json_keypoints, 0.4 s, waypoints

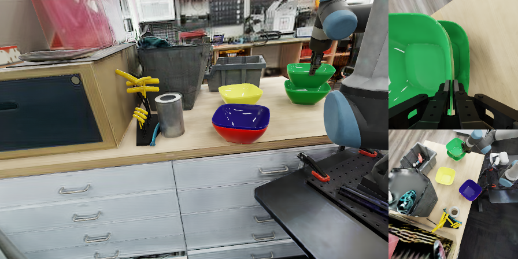R 476 -236 175, 26 -27 -93, -64 67 -38, 3. Camera -99 562 397, 81 -32 -48, -40 -91 -8
{"arm": {"points": [444.7, -204.3, 286.7, 484.0, -244.1, 179.9, 469.0, -228.5, 171.1]}}

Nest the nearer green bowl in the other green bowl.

{"arm": {"points": [441.9, -203.9, 225.3, 481.5, -243.4, 118.4, 466.2, -227.8, 109.6]}}
